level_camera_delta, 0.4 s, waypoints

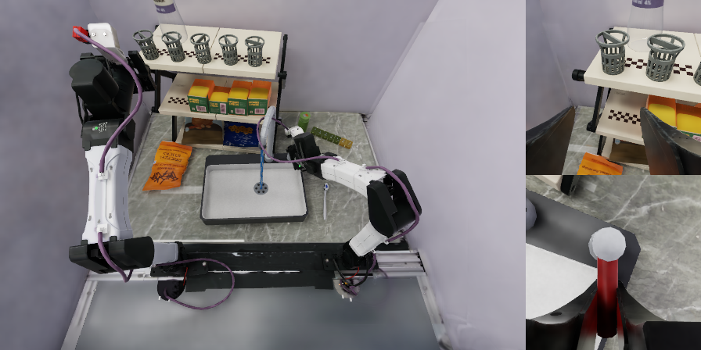R 155 769 528, -18 67 72, 91 -17 38, 17. L -338 366 542, -13 -9 99, 99 0 13, 69. Camera 864, 2 86 51, 100 -2 0

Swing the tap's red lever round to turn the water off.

R504502500500496499483 L500500500500500500501
